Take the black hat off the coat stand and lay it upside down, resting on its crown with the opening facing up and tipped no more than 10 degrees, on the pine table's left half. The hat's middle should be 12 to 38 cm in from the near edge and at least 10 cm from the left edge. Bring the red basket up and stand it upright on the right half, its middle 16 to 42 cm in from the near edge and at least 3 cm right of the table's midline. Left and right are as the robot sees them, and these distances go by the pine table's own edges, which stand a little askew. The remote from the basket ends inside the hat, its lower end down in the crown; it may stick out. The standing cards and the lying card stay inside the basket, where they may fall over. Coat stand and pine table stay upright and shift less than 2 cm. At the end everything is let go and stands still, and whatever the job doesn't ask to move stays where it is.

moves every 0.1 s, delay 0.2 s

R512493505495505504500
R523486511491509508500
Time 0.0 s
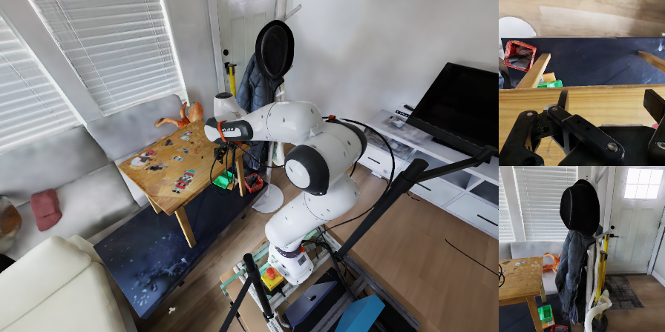C547 R469676425495600500437497423087e542579332

R524485511490509508500
R530479514488510510500
R531476513487511512500
R524479509489509510500
R527477511488509511500
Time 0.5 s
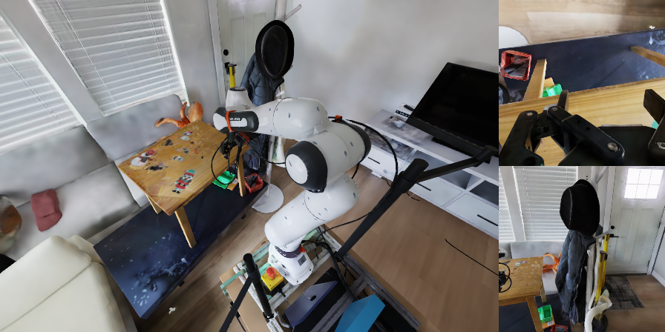C547 R477673429487599492429485431087e544579333

R528476511486510512500
R522479510488508510500
R526479514488509511500
R527478516487511511500
R522482514488509509500
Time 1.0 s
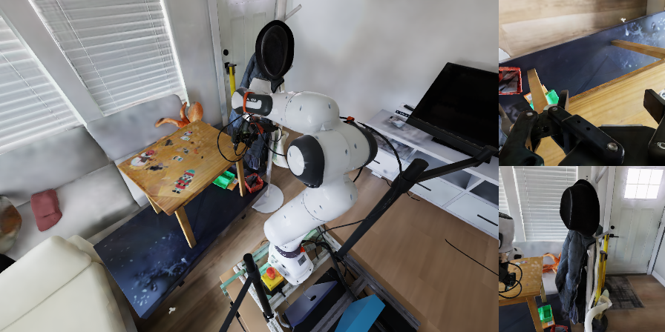C547 R488666433472594481423466446087e546579334

R525480517488509510500
R527479518486510512500
R522482516489508510500
R526480518488509511500
R528478519487511511500
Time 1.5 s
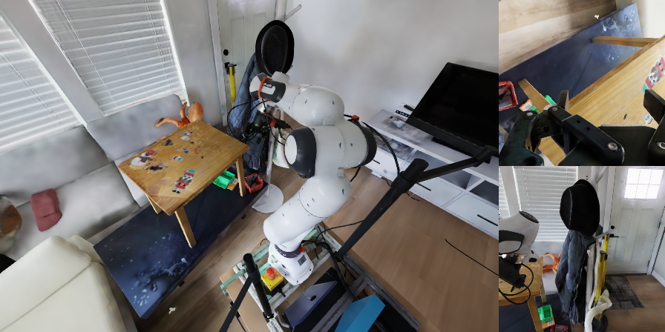C547 R499660437457586473422449464087e546579339

R522481516489509510500
R526480519488510510500
R528478520487510511500
R523481518489508510500
R527480521488510510500
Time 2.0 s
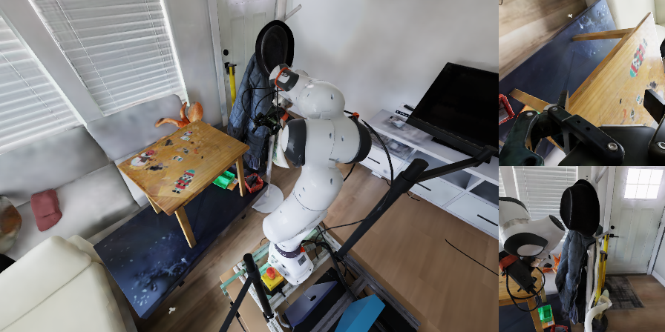C547 R509653442442575469426435483087e545580346

R529479522486511511500
R523482519488509509500
R526480522487511509500
R528478524486512510500
R522480520488510508500
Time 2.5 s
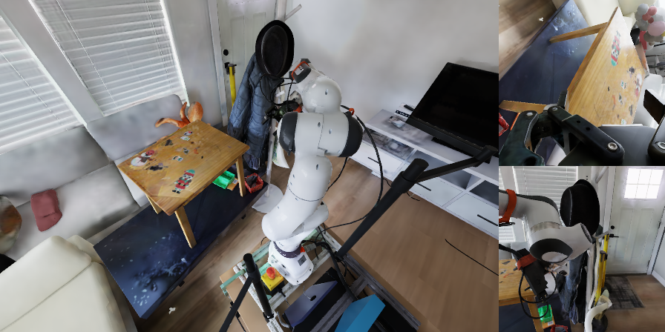C547 R519647447428561468435424502087e544582356

R526479522487511509500
R528477524485512510500
R522480521487509508500
R527479523486510509500
R529477525484512510500
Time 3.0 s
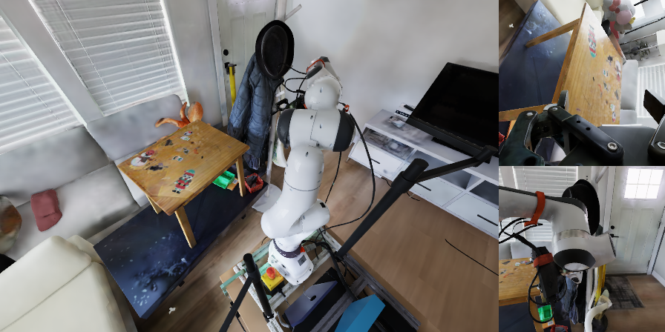C547 R528639453416546472447418522087e545586367

R533473529482514512500
R537472531481515513500
R538472532481515513500
R537472532481515513500
R535471532481514513500
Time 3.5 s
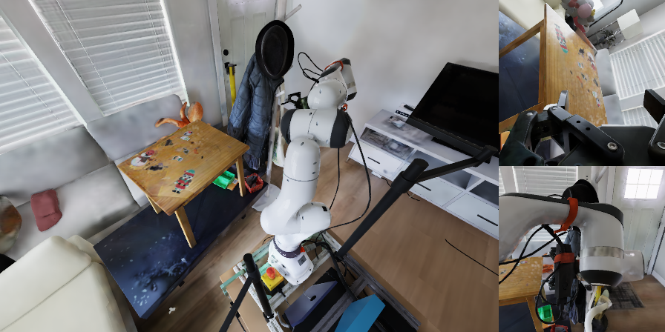C547 R539631462406527481467417545087e549592377

R533470531481514513500
R531470532481513514500
R530469532481513514500
R528469533480513515500
R527469534480514515500
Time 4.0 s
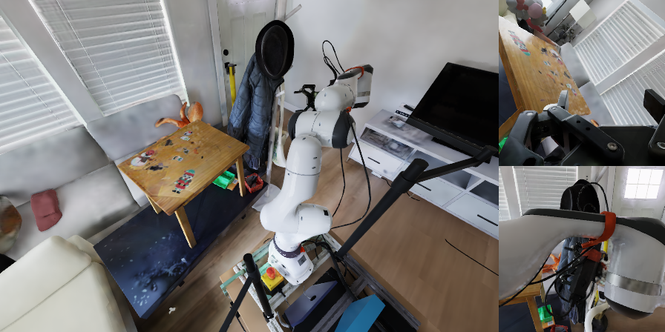C547 R552620474400507499494426567087e556597382

R526469537481515515500
R525468539481516514500
R524467539481516515500
R524467539481517516500
R524465538481517516500
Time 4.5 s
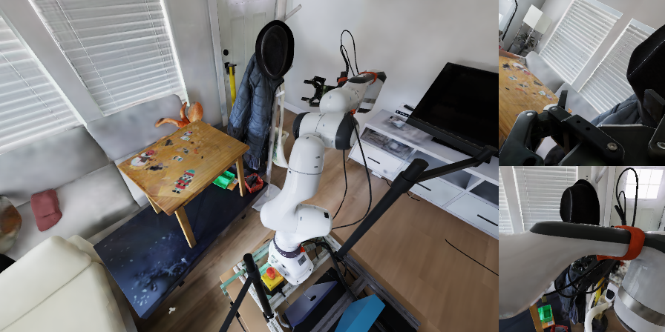C547 R563610486402491518520443580087e560599383

R524464537480517517500
R523462535481517518500
R523462534481517518500
R523463533481518519500
R523464532481518519500
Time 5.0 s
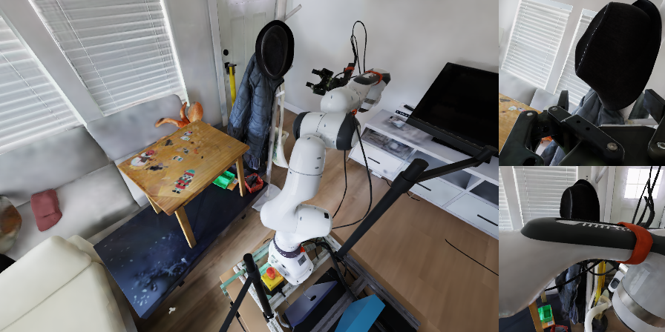C547 R572599501411481541545467583087e560598382

R515473521486513515500
R506483510491507510500
R501491503495504507500
R500496501497502506500
R500497500498502505500
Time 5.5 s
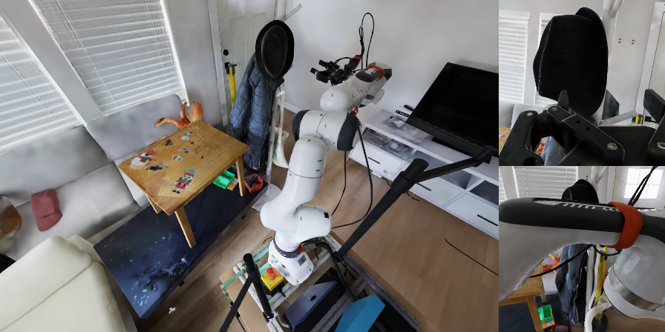C547 R579590510421478558561487578087e558595379

R499496500498502505500
R499496499499502504500
R499495499
R499496498
R500498499
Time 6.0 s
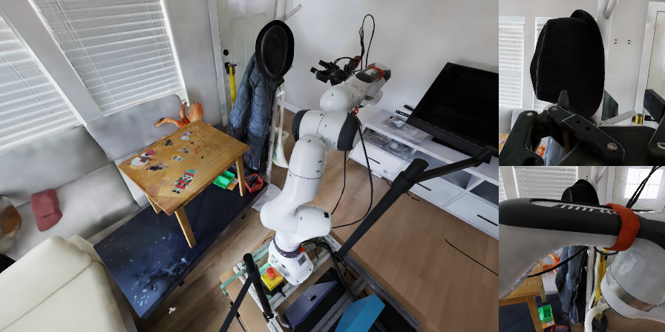C547 R579589511423476560563491577087e558594378

hold
hold
R500502501
R500501502
hold
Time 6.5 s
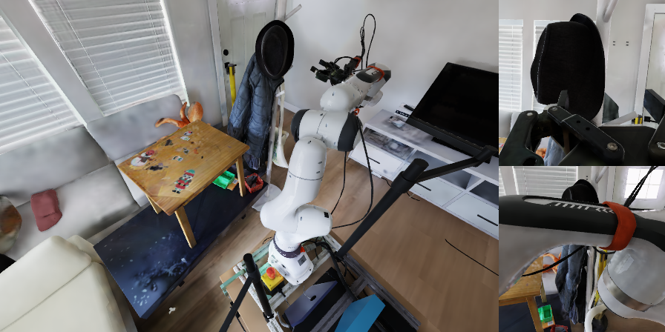C547 R579588510424475560563492577087e557593377

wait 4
R493495513501497502460
R485488524503494505460
R480485532503492506460
R478486539503491507470
R479486541503490507480
R482487540503490507490
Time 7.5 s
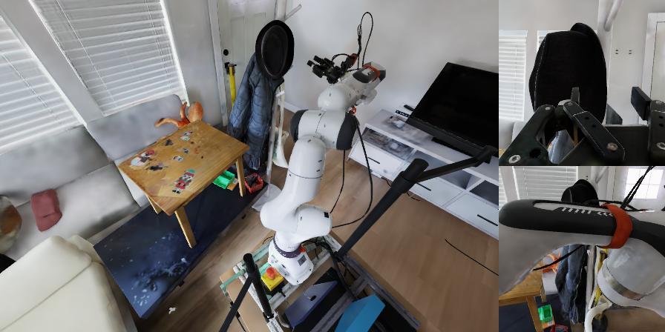C547 R574584515424468556561493579058e557596380

R482485539503490507500
R481484538503490507500
R483485533503491506500
R481486528503492504500
R482487522502493503500
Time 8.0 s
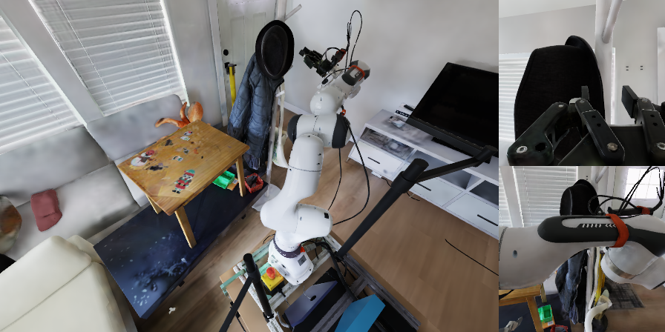C547 R564577529423456547554496584043e559606392

R487490515502494502500
R485489512502494502500
R483487511502494502500
R486491506501495501486
R489497501501496500486
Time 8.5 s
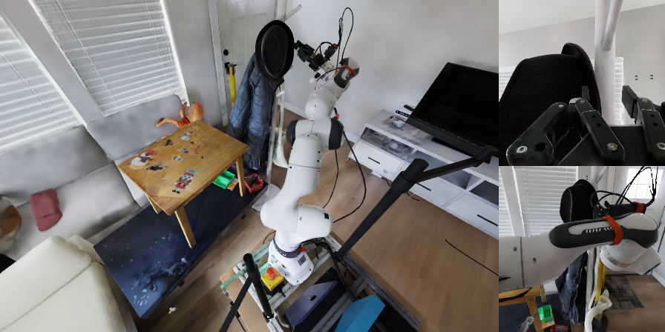C547 R556572536423451541548497587043e560616399

R496501499500498499489
R498502496500499499485
R498502494500499499486
R497502493500499499489
R497502493
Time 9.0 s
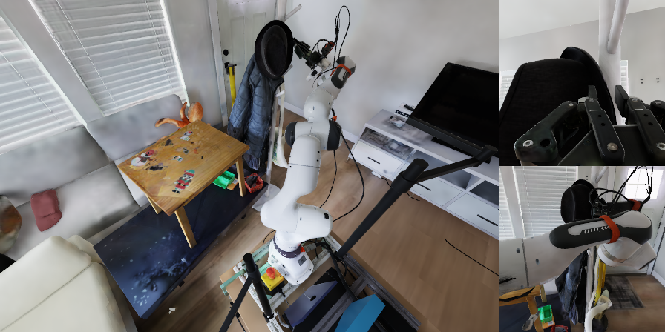C547 R552569537423449538546497589021e560619401

R498503493
R498503494
R498504494
R498504494
R498503495
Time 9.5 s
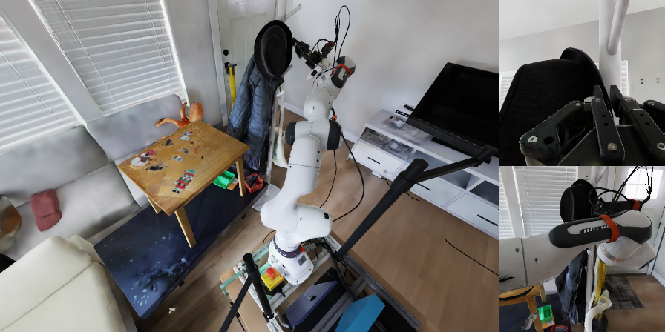C547 R552569537423449538546497589015e559618401

R498502497
R498501499
R499501500
hold
hold
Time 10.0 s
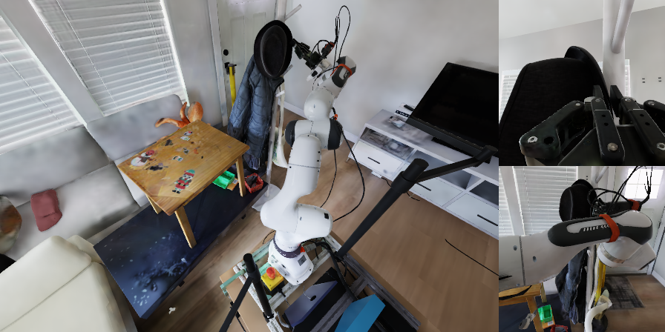C547 R552570535422450538545497589015e559616400

hold
R500501496500500500491
R499502492500500500491
R498501489500500500491
R498500488
R498499487500500500494
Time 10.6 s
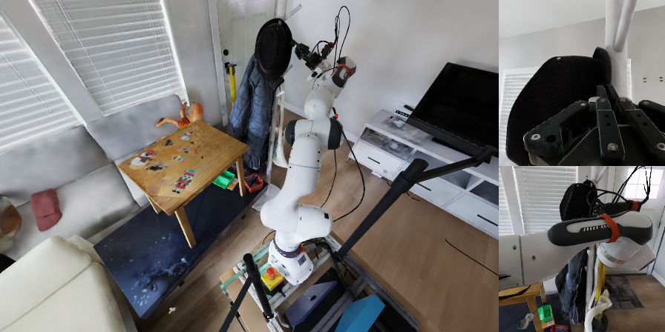C547 R552571534422450537545496589006e559615399

R497499487500501500495
R495495482500501500495
R493491477
R489488467
R488486460
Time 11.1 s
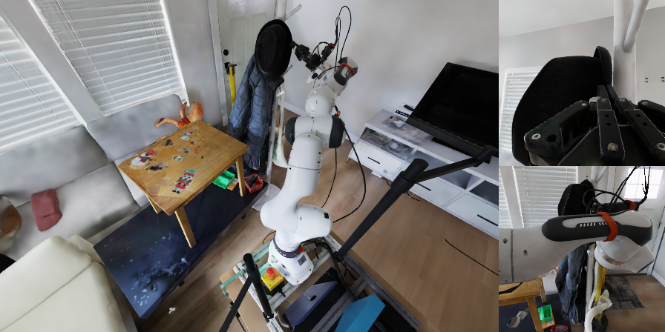C547 R550571529421451537545495589004e557609394

R490487461
R492489462499502502495
R495491466499502503495
R496494471499502503495
R498495476
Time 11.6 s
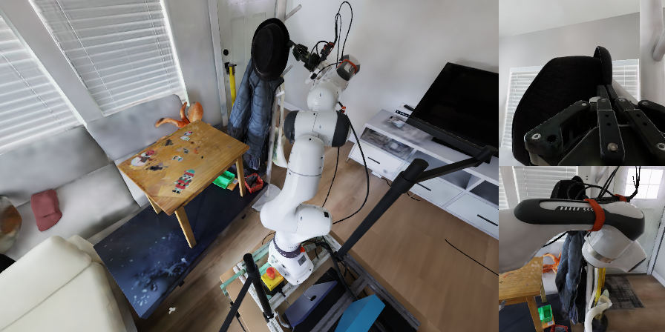C547 R545567518420451536544494590004e553597384

R499495480
R501494484
R502493487
R503493489
R503493490
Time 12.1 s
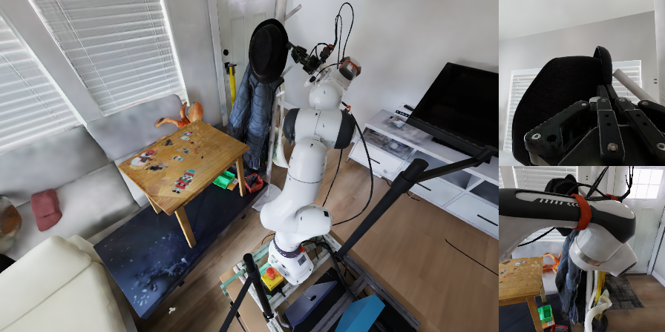C547 R542567510421451537544496590004e551591375

R503493491
R503493494
R504493497
R506493499
R506493501
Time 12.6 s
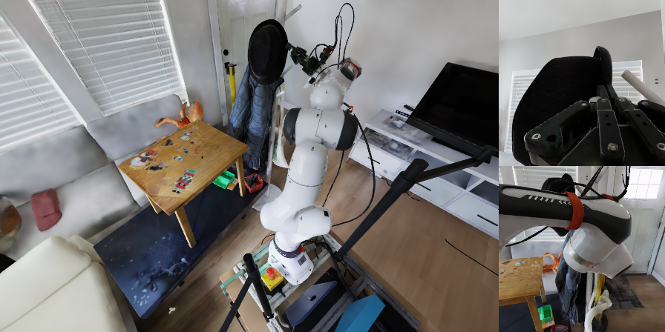C547 R541567506421450537544496590004e550589371

R507493502
R507493502
R507494503
R506496504
R505497504
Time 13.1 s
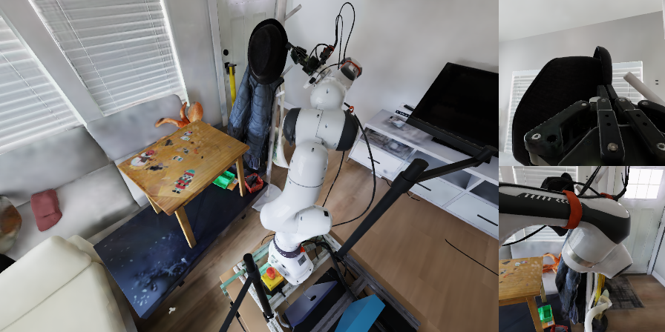C547 R541566505422450537545496589004e550588370

R503497505
R502497505
R501498504
R500499503
R500500503
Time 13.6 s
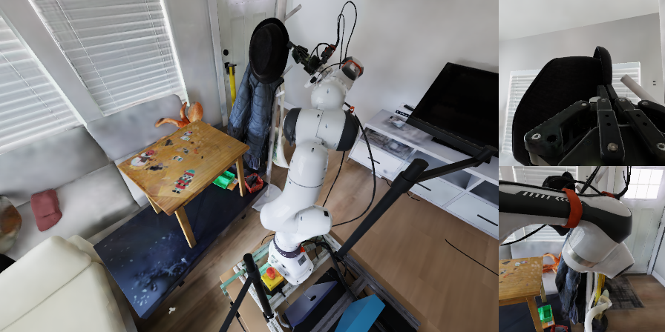C547 R543565505422450538546496589004e550588370

R500501503
R499501503
R499501502
R499501502
hold
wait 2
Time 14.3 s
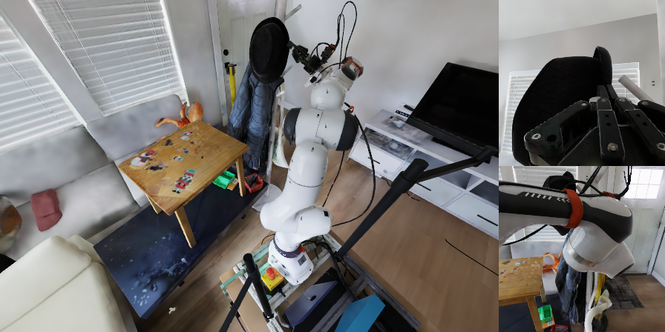C547 R543565506422450538546496589004e550588370

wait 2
R490503488503499498495
R480507478507499497495
R470511467510499496495
R473511468509499496495
R470514462510500495495
R469514457511500494495
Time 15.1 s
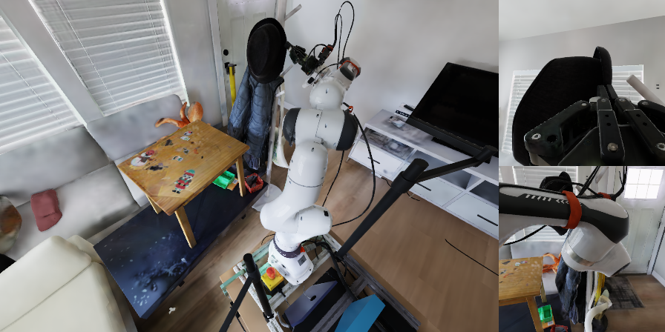C547 R539566504421449535545492589004e549588370

R465516451512500494495
R472513458510500495495
R471514456510500496495
R469515454511500495495
R465517450513500495495
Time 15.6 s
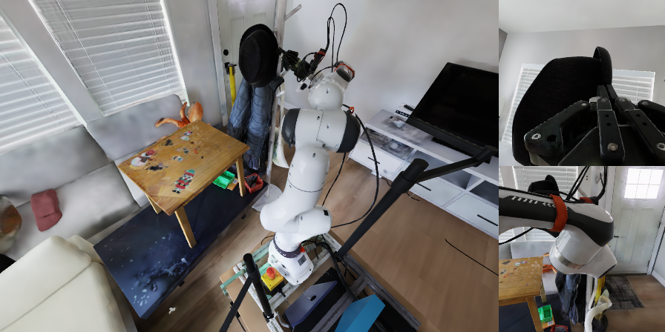C547 R529569495419449528543480588004e547585364

R472514457510500496495
R471514456511500496495
R470515454512500495495
R466517450513499494495
R473514457510499495495
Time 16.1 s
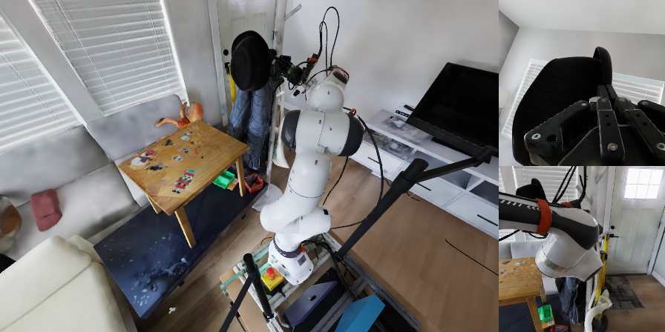C547 R519572486416450523542468585004e546583358

R472515456511499495495
R471517455513499495495
R467520451514499495495
R474517459511499496495
R473518458512499496495
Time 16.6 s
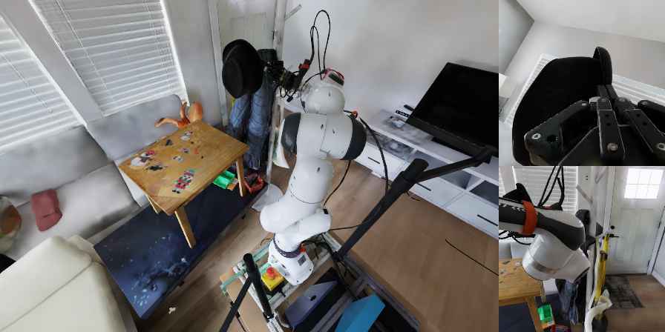C547 R509577476413453516539456581004e545581352

R471519456513499495495
R467522452515499495495
R474517459512499496495
R474518458513499496495
R473520457514499495495
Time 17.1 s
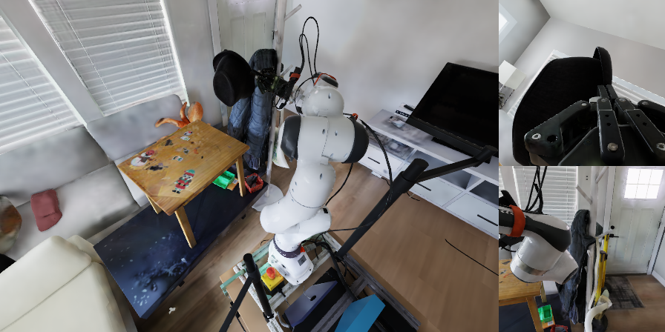C547 R498583467411455509536444575004e544580348

R469524454516499494495
R476519461513499496495
R475520461513499496495
R474522460514499495495
R469526457516499494495
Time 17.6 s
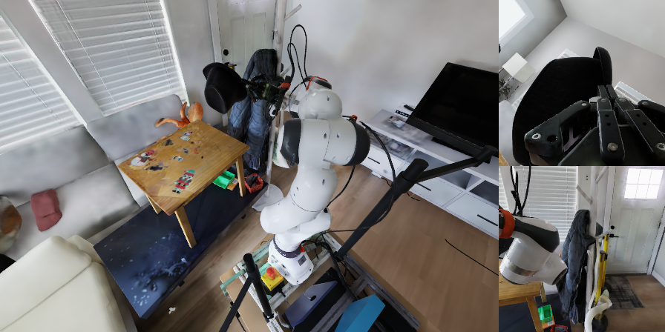C547 R488589458409459503532433567004e543580344

R476521463513500495495
R475522464513500495495
R474525463514500494495
R469528461516500494495
R476523466513500495495
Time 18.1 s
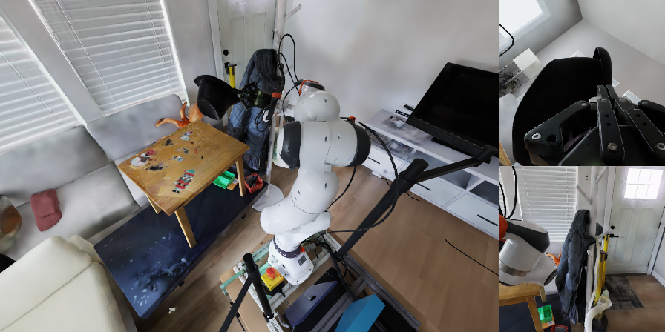C547 R478596450407464496528423557004e542579342

R475524466514500495495
R475526465515500494495
R471529462517500493495
R478523467513500494495
R477524466514500494495
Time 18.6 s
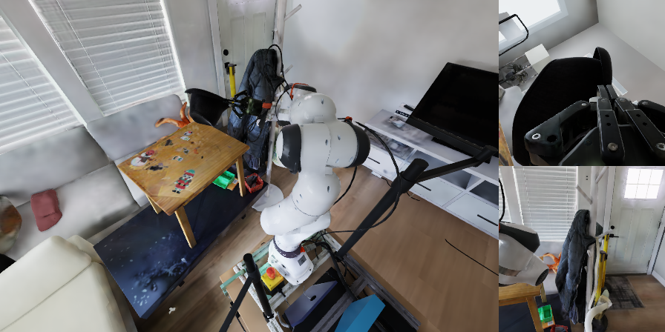C547 R468604443405470490523414546004e541579340

R476526464515500494495
R472530461517500494495
R479524466514500495495
R478524465514499495495
R478526465516499494495
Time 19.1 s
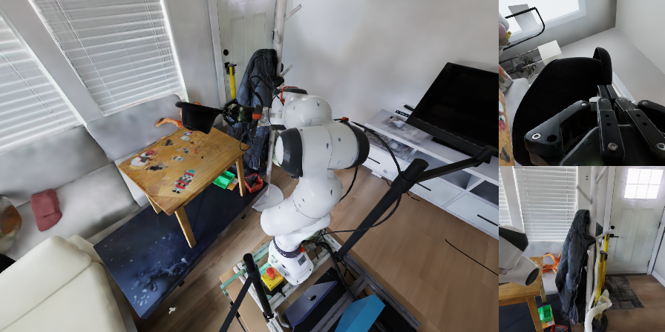C547 R458612435404477486517407533004e540579337

R474529462518499493495
R480524467514499494495
R480524465515499494495
R479526464516499494495
R475530462518499494495
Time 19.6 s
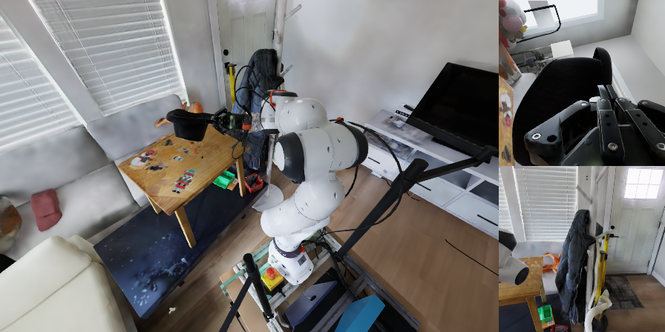C547 R448620428403485483512403520004e539579335

R482524466515499495495
R481524466515499495495
R481525467516499495495
R477528464518499494495
R483521469514499496495
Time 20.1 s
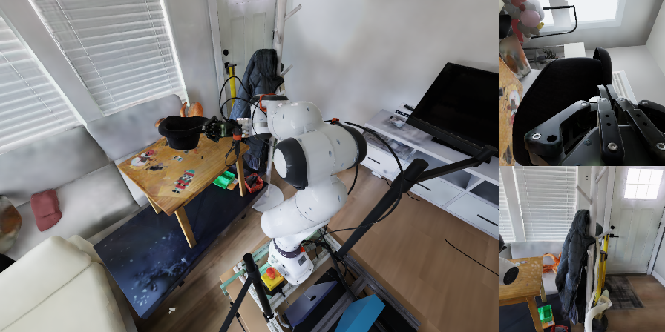C547 R438628421402493480506400506004e538579333

R482521469515499496495
R480522469516500496495
R476526467518500496495
R483520471514499497495
R483522471514499497495
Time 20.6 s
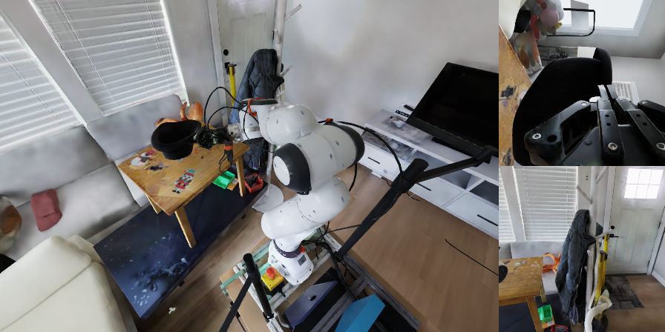C547 R428637413402503479499400491004e537579331

R483525472516499497495
R480530470517499496495
R485524474514499497495
R487529476513499497495
R489534480513499498495
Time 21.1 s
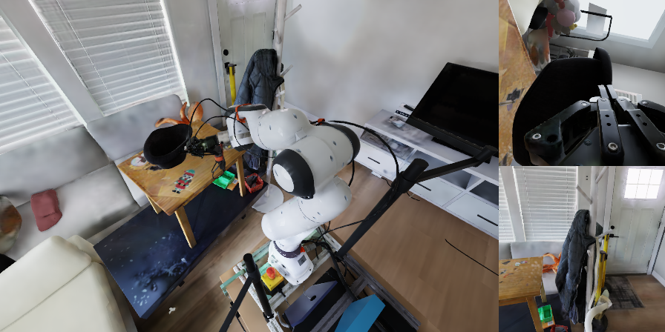C547 R419645405403511479493403478004e536579330

R488542480513499498495
R492534484510499498495
R496536488508499499495
R501534492506499500495
R503534494506499501495
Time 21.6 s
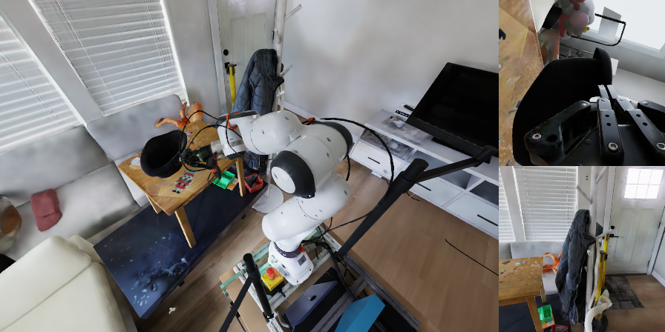C547 R413656400404517480490406468004e533579331

R503532494505499500495
R503528494505498500495
R502522493505498500495
R502517493505498501495
R502514494505499501495
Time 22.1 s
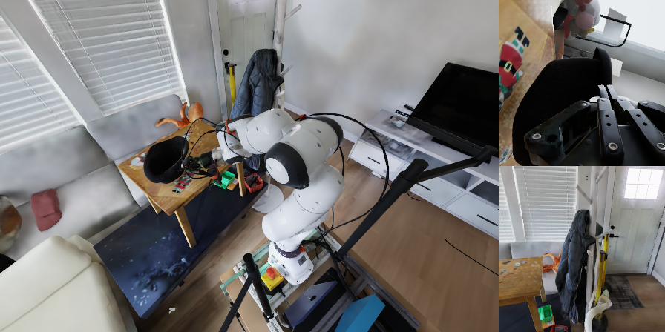C547 R413667400404518480489406468004e531579338

R502512493505499501495
R503512493505498501495
R503512492505498501495
R503511492505498501495
R503508493504498501495
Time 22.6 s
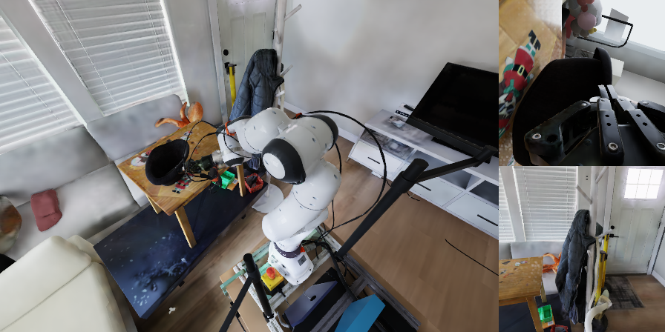C547 R413671400404518480489406467004e529580341

R503506493504498501495
R503504493504498501495
R503504493504498501495
R503504493504498501496
R503504493504498501495
R503503493503499501496
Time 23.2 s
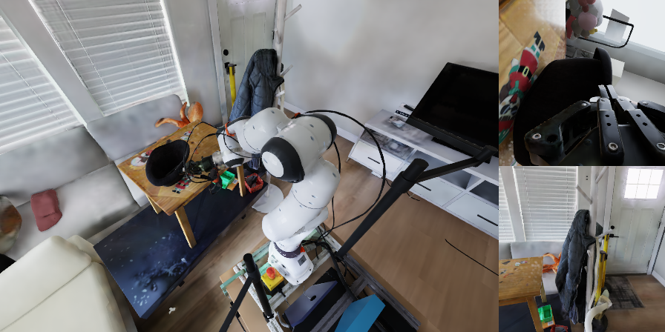C547 R413673400404518480489406467004e529580342

R503502493
R503501494
R503500495
R503500496
R502499497
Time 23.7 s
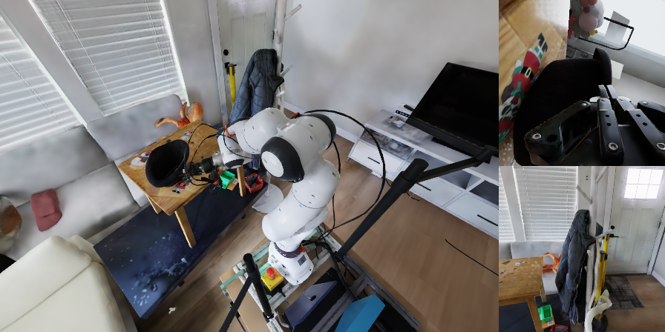C547 R413674399404518480490407463004e529580342

R502499498
R502499498
R502499499
hold
R500498501
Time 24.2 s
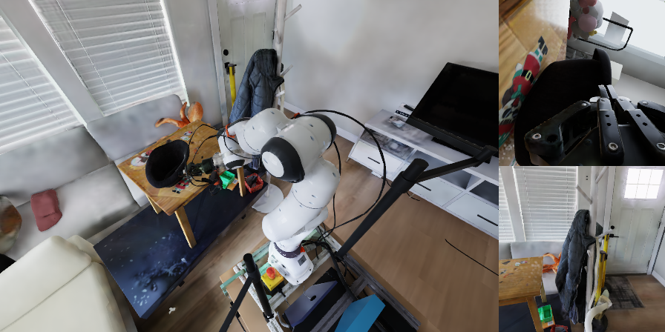C547 R413674398404518480491407463004e529580342

R500498502
R499498502
R499498502
R499498502
R499498502500500500535
R499498502500500500535
R499498501500500500533
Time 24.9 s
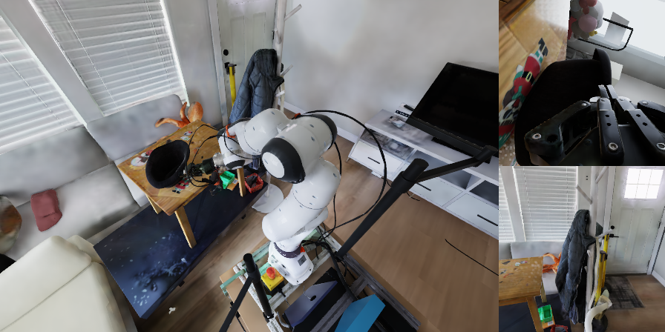C547 R414674398404518480490407464005e529580342

R499499501500500500523
R499500501500500500513
hold
hold
hold
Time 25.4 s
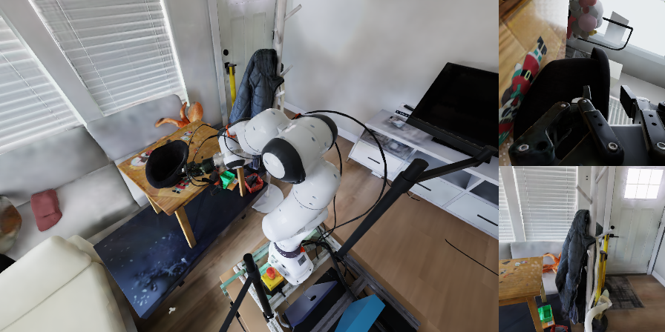C547 R414673398404518480491407463039e529580341

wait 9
R514499500
R529496500500500499500
R543494500
R541493497
R545492501499501495500
R546494505498503491500
R549494511498505489500
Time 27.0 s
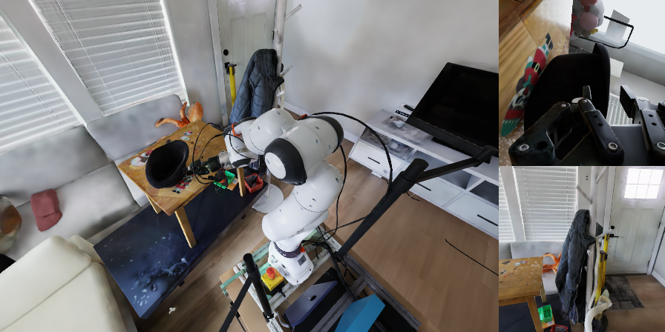C547 R421673401404518481489407464039e532579339

R540495508499504491500
R540498512499505489500
R541502515498506486500
R545504520497508484500
R537502516498506487500
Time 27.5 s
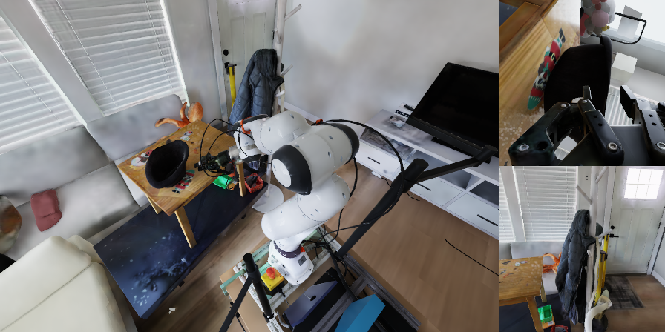C547 R434671407405527485478408468039e536579331

R538501517498507487500
R539502519498507486500
R543503523498508484500
R535501518499506487500
R535500520498506487500
